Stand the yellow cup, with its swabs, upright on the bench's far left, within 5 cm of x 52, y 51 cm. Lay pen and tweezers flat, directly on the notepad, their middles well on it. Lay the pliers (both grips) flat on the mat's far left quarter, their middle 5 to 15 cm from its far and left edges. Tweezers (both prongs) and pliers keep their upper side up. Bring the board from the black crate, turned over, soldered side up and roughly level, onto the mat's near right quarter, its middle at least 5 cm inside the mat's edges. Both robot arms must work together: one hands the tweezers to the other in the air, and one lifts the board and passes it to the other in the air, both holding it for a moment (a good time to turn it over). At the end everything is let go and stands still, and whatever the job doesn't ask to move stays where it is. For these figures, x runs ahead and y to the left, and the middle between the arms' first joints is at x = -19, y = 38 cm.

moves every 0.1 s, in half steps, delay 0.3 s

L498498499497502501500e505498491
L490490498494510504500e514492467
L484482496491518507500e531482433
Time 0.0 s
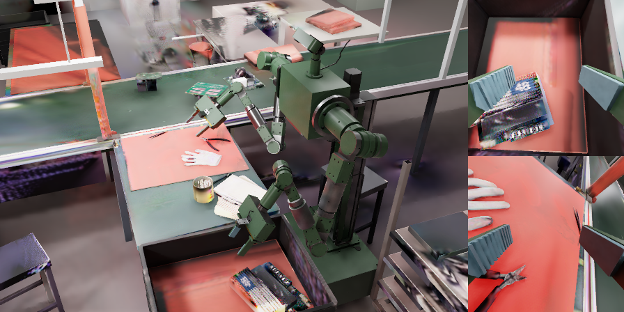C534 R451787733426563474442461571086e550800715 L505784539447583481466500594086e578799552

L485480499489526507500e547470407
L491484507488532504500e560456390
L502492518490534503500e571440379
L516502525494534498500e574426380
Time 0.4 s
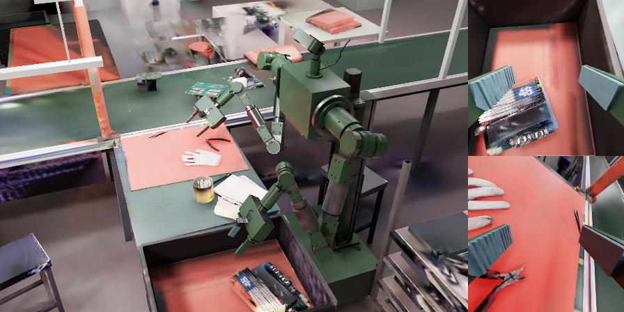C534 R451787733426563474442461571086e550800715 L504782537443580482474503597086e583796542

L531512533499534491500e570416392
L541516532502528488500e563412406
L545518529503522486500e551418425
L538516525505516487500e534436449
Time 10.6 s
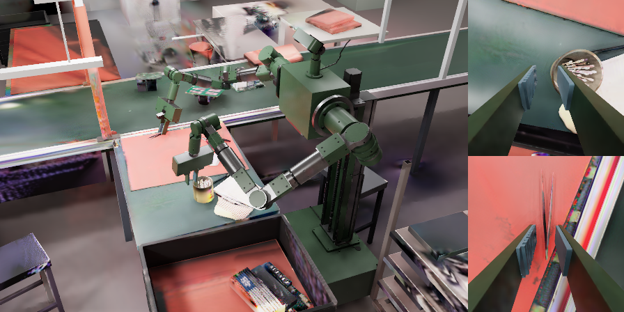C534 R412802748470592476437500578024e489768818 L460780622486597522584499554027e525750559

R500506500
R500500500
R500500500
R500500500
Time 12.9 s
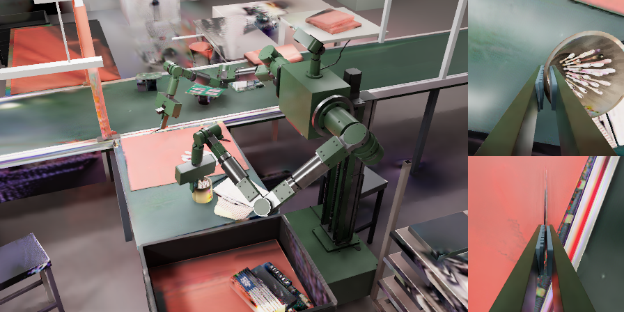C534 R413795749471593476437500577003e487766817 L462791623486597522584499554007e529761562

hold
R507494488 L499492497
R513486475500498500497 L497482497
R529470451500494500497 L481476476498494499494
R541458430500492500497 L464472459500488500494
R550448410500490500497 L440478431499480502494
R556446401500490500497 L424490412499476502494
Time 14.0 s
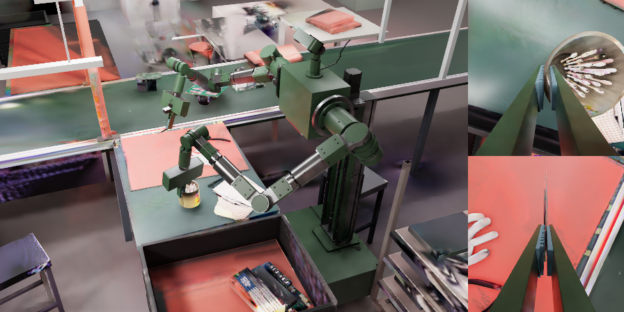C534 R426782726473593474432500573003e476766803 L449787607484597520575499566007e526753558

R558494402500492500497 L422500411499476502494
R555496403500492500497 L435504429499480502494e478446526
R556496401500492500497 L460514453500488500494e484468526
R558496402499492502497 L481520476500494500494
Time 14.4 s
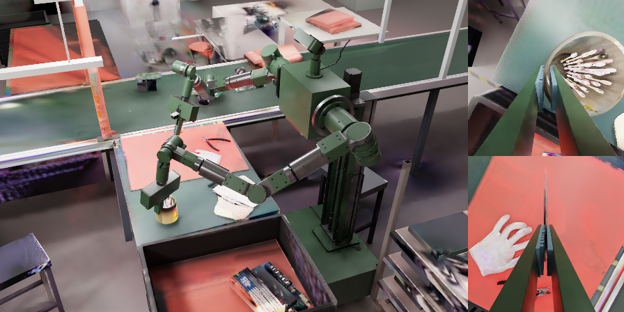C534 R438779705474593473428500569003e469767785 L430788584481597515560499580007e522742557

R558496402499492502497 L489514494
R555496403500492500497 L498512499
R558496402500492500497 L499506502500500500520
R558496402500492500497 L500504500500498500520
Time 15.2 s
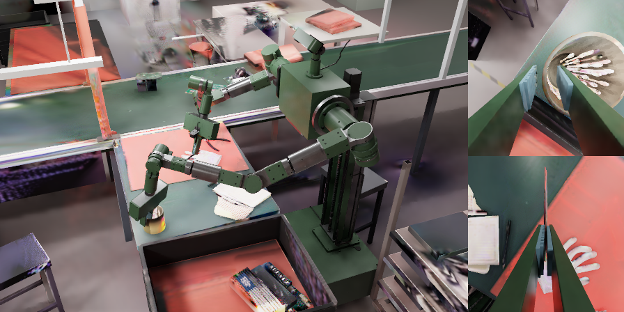C534 R462777664477593470421500561003e466766745 L422791575478597514553500585026e519735561

R535498445 Le500508511
R520498469500498500497
R510500485
R502500494e509508493
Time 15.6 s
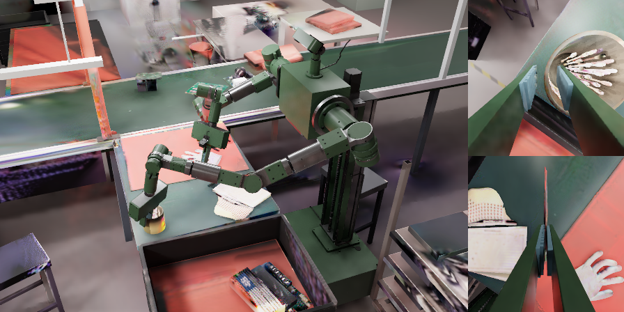C534 R472776647478593469418500558003e470765728 L422791574478597514553500585026e519735562

Re508508495
hold
hold
hold
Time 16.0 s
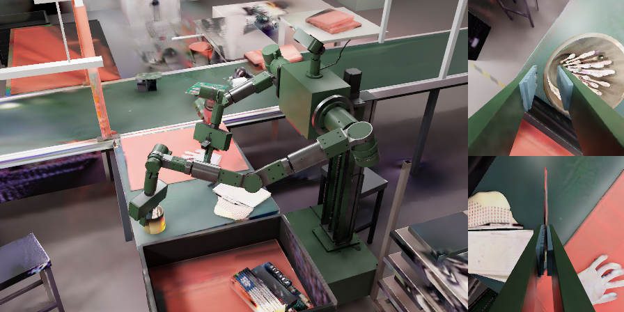C534 R473776644478592469418499557003e472765724 L422791575478597514553500585026e519735562

L502492501
L502482501
L501462503501496498500
L504446506501494498500
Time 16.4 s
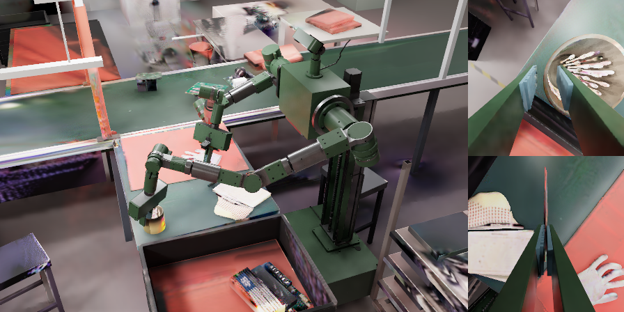C534 R474776644478592469418500557003e472765724 L422791575478597514554500584026e519735562

L520442527501480492500
L536452546503466486500
L552464573504452478500
L567478585506440472500
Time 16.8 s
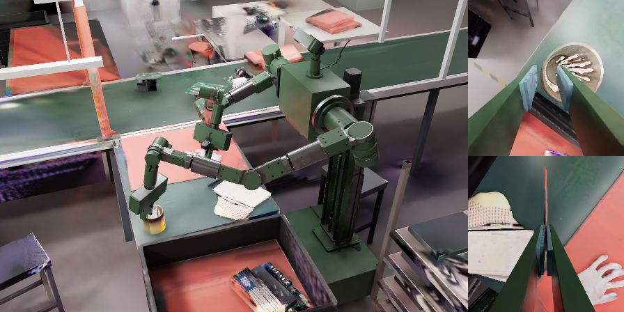C534 R474776644478592469418500557003e472765724 L424783576480597513549498587026e518733563

L570480592506438472500
L571482595507434470500
L575482598507434470500
L573482595507436470500
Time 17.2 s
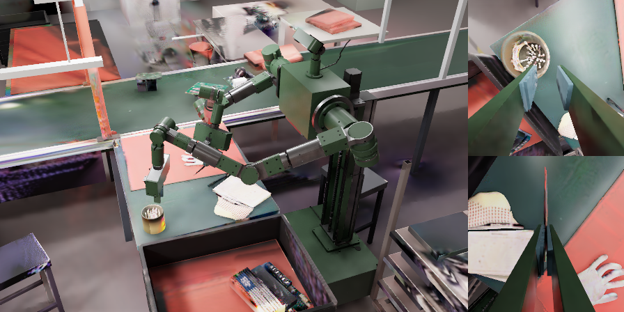C534 R474776644478592469418500557003e472765724 L435775592493599511509490599026e517733571

L575482598507436469500
L571482597507434470500e506520543
L567484589506440472500e507524528
L561486576505448474500
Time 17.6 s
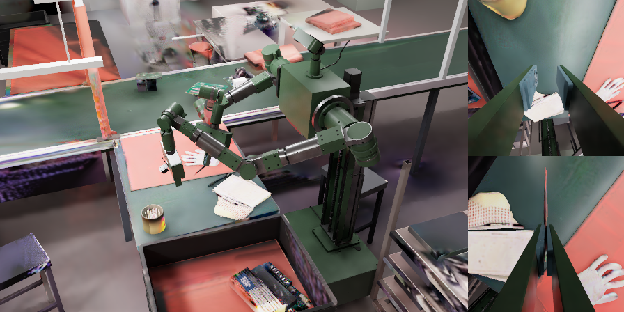C534 R474776644478592469418500557003e472765724 L451771612509598516456489589026e517737584

L541490556504464482500
L525494535503480491500
L513498516501490496500e501504485
L503500503e496498475
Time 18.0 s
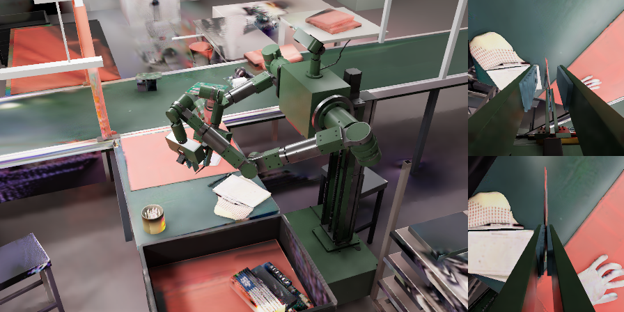C534 R474776644478592469418500557003e472765724 L464768630519595526422498562026e518742592

L500500496
hold
hold
hold
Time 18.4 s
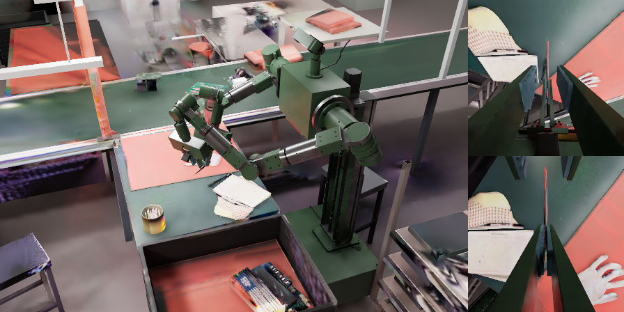C534 R474776644478592469418500557003e472765724 L467768633520594529418501557026e519745592

L499506502
L500514504
L505526508
L507536509e502516465
L507538511e501512456
L507534509
L504524506
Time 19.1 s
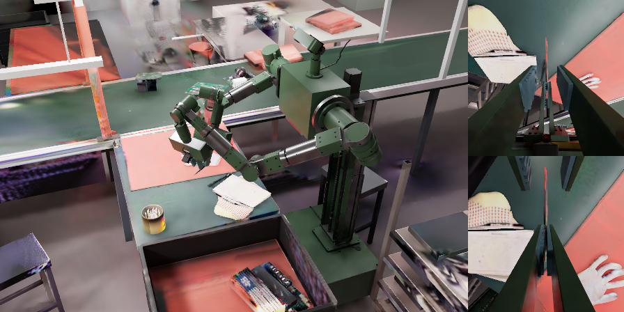C534 R474776644478592469418499557003e472765724 L467771635520594528418500557026e520746592

L503516503e498498471
L502506501500500500474e495486462
L500502496500500500474
L500498500500500500490
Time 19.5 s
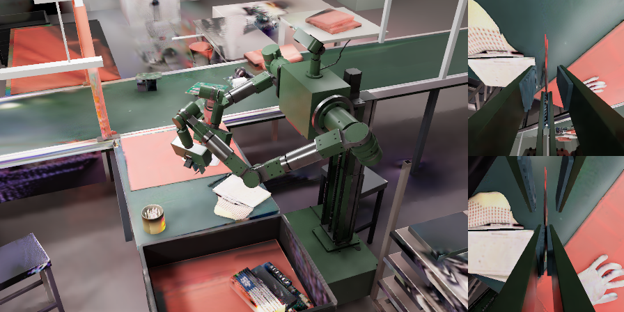C534 R474776644478592469418499557003e472765724 L469777636520594529418500557026e520749586

Le497494490
Le497494490
hold
hold
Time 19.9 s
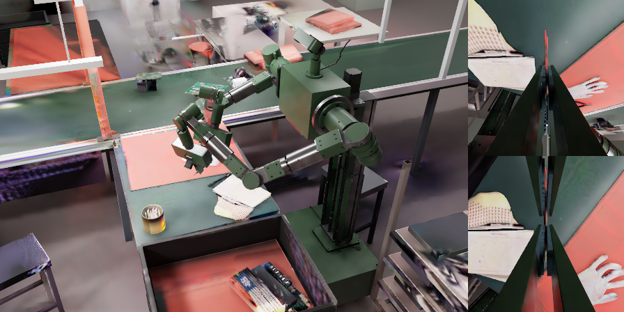C534 R474776644478592469418500557003e472765724 L469778636520594528418501557003e520748582

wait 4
R500500500500500500519 Le496486477
R500498500500500500519 Le495482473
R500498500500500500509e511510493 L498500495
Re514512492
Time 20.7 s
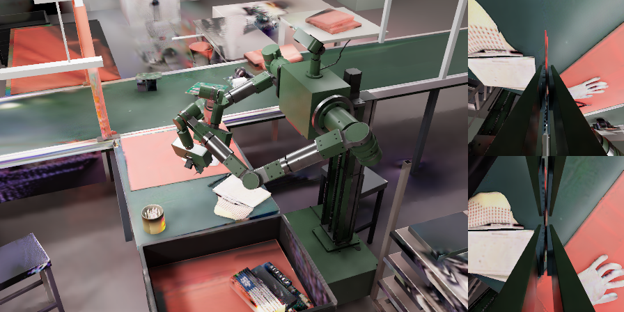C534 R474776644478592469418500557008e472765723 L469778637521594529418501557003e520747581

R505490504
R506480507
R504468523500502500500 Le495482479
R506460541500506500500 Le495482479
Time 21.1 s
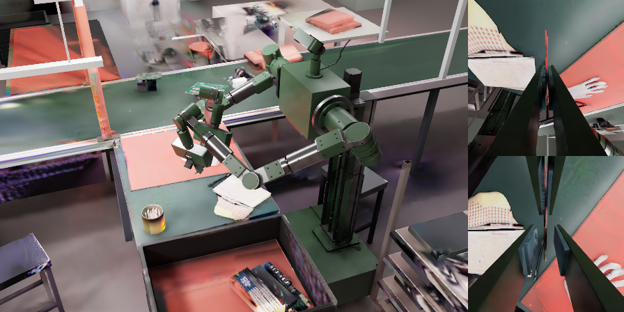C534 R474776644478593469418499557021e473766723 L469778636520594528418500557003e519745578

R504476570499520497540 L508504496500508500498
R500494592500534496540 L515508499500518500498
R496518609503550492538 L531514497500534500498
R492532625503560492518 L546520496500550500498
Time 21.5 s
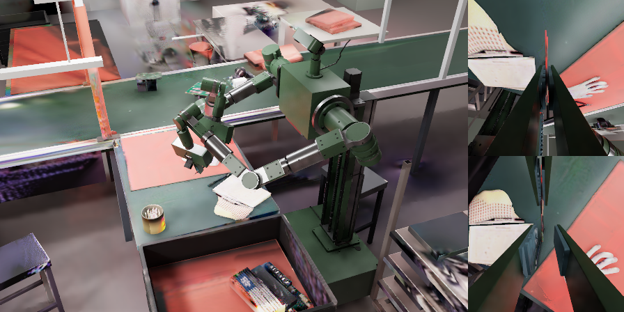C534 R475770651477593470421500561030e471764724 L469778636520594528418500558003e519744576

R491534629503562492500 L558528494498560499498
R491534627503564492500 L563530491498566499498
R490536624503566492500 L564530494501568498498e503506491
R490536624503566491500 L565530492501568498498
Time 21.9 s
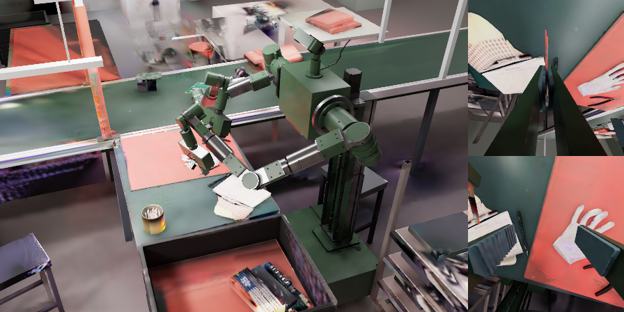C534 R475774674474595481451504587076e464761741 L476781635527594521440500580003e519745576

R492534625503564491500 L564532489498566499498
R491536627503564492500 L563532491498566499498
R492538621501562492500 L563532491499566497498
R493540611501560492500 L561532491501564498498
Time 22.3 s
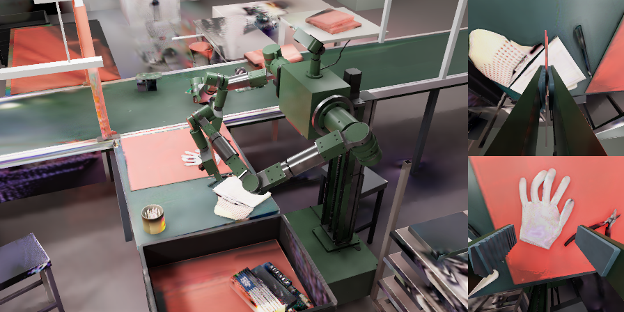C534 R474782701475597496501504600076e460758764 L490787634533594504488500599003e520748576

R496542586502546494500 L550534493500550500498
R497540561501530496500e533504578 L539538493498536499498
R496530533501516498500e517494551 L524536494499520497498e512528502
R495520513 L514534497499508497498e513528505
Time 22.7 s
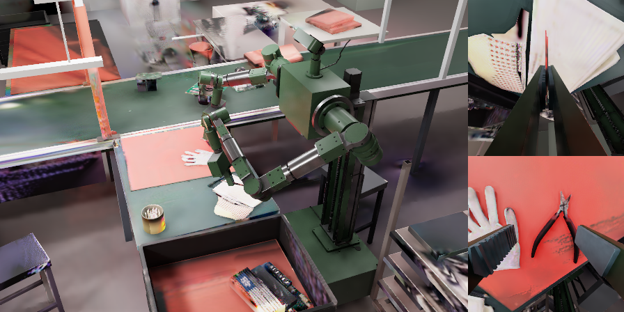C534 R473789724481598506541502591076e465761786 L501792632532594490532499595003e521751576

R497510501 L509526499
L507518498
L505510498499500497520
R497500497 L505506498499500497520
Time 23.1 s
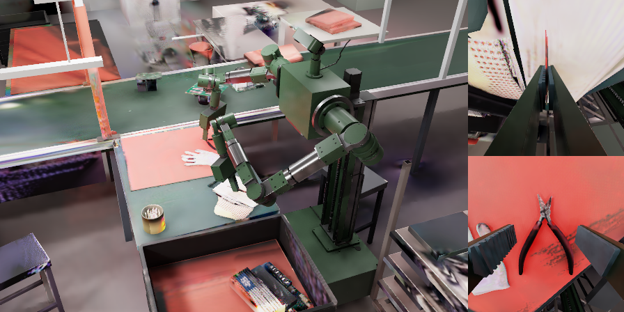C534 R473796732485598509554500584076e470761798 L505799631529594484548500588003e524757576

R496500499e496492500 L505506498501500498509e504508501
Re495492502 L505506498e504508501
L507504498
hold
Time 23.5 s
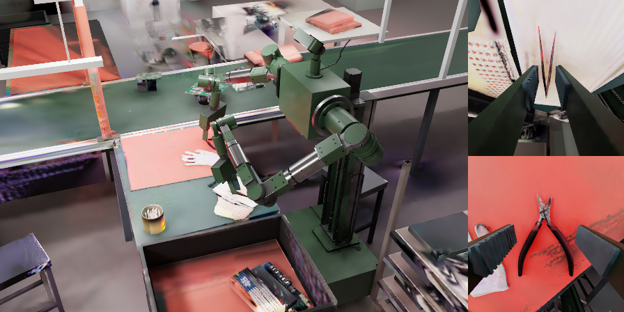C534 R473797732485598509554500584076e470762798 L505801631530594484547500588022e524758576

hold
hold
hold
R501504498 L500490500
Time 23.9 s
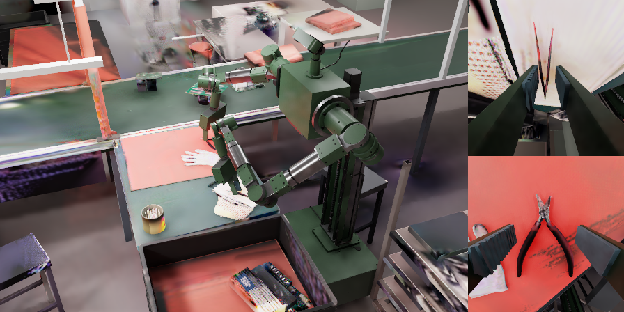C534 R473797732485598510554500584076e470761798 L507801631531594484548499588022e525759576

R501506496 L500480500
R501514496 L499462480501504503540
R501522496 L499448463502508505540
R501524498 L496444435505512508540
R501522498 L495444411508514512528
R502516501 L494446389510516514512e515462378
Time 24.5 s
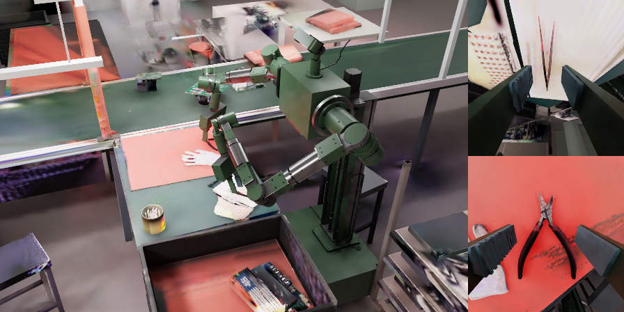C534 R472798732484598509554501584076e470761798 L507797630530594484549499587038e524758575

R502510501 L496450383510518514500e525456369
R500506500500500500460 L496452379509518516500
R500502500500500500460 L497456382510516514500
R500500500500500500460 L506472381508512512500
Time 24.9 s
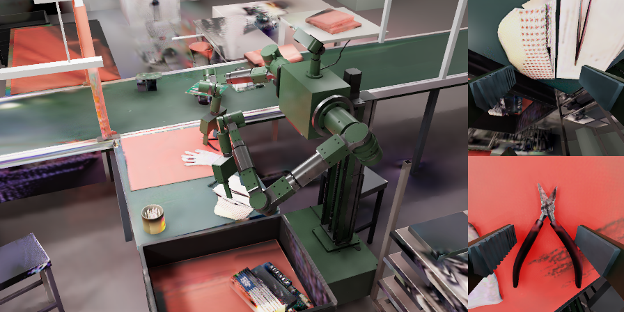C534 R473802731484598509553501585076e472763799 L506784609519597488560499580086e527751554

R500500500500500500460 L514484377507510511500e578472377
R500500500500500500463 L523502376506508507500e591476380
R500500500500500500463 L528516374505504504500
R500500500500500500463 L530520374503502503500
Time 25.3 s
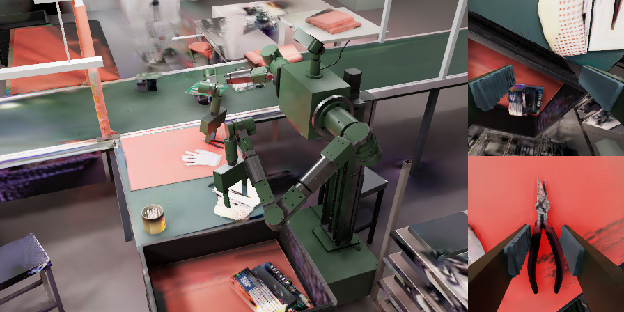C534 R473803731484598509553501585037e472763800 L506776584507599493570500572086e538746530

L533524376501502503500
R500490500 L533524378501502503500e619476420
R500480500 L534526374503502503500e623468426
R500466500 L533526376
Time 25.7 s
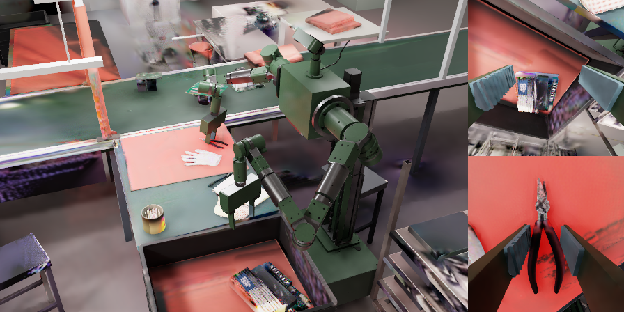C534 R473803731484598509553501585037e472763799 L512778558503600496573500568086e560743508

R498456499 L531530381504500501500
R499462497 L528542402
R501474498 L527554422502500501500
R500486500 L518558447
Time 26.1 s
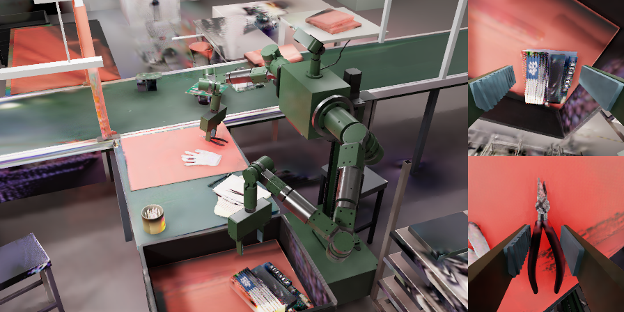C534 R473798732485598510554500584037e470762798 L518784532501600499575500566086e584739495

R498496499 L514564469
L508546484
L506530489
Re496490505 L501514496
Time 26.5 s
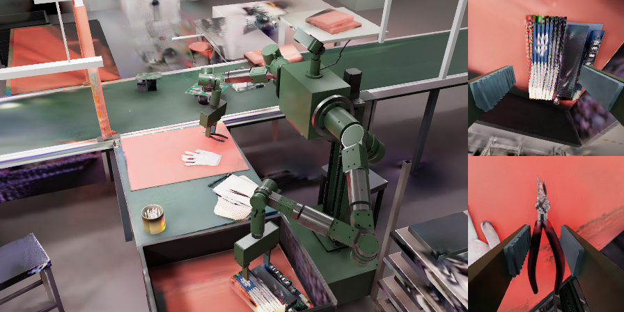C534 R473794732485598510554500584037e468760796 L522795518500600500575500566086e598738491

Re496490505
hold
hold
hold
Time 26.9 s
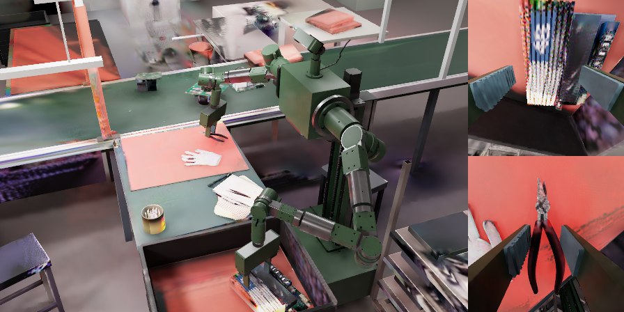C534 R473793731485598509553500585037e468759796 L523800516500600500575500566086e601740491

hold
R489500490500496500490 L501506498
R476500478500492500490 L501512498500502500500
R451500454500484500490 L500524496500506500500
R430502429500476500490 L498534493500506500500
R414502415500474500490 L500536494
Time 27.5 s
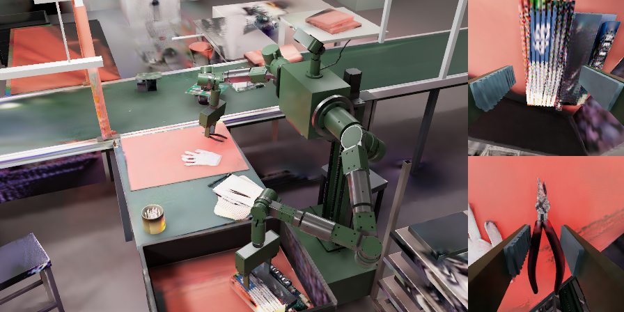C534 R471793730484598509552500586037e467758795 L523801516500600500575500566086e601740491

R408502408500472500490e480504427 L500532496500504500500
R404502407500470500490e485512420 L501520498
R406502403498470499490 L501510498
R405502405500470500490 L500504500
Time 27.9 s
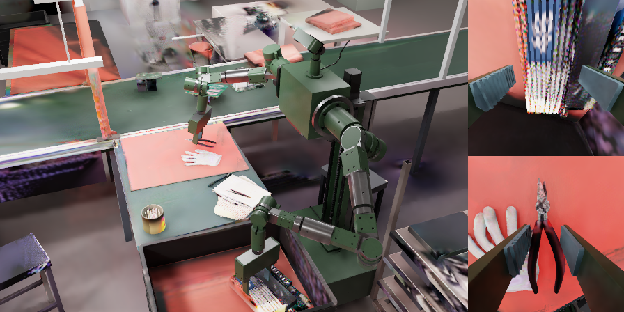C534 R455793715483598507535500594037e462755785 L523807514500600500578500563086e602742491

R404502407500470500490e494504408
R406502401498470499490e500512396
R407504406500472500490
R414504409500472500490
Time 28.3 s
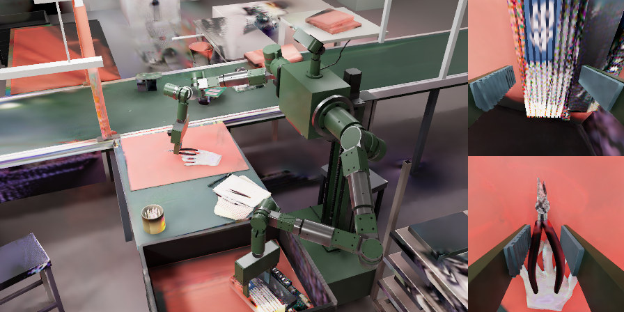C534 R434794695482598503511499599037e458755768 L523809514500600500578500562086e602743491

R421508415500474500490
R446514439498482499490
R468522460500488500490
R484526479e516514468
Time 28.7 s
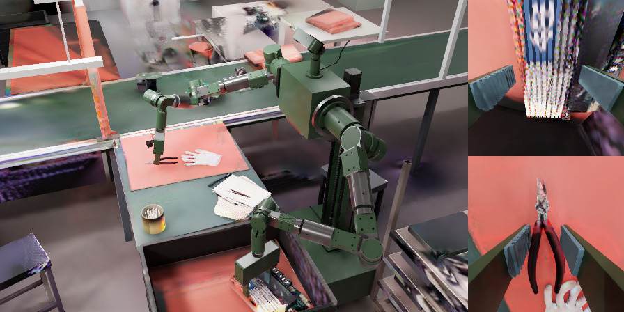C534 R415795676482598499489499599037e459756747 L523809514500600500578500562086e602743491

R495526496
R501520498
R500514500
R498506499500500500535e514518486
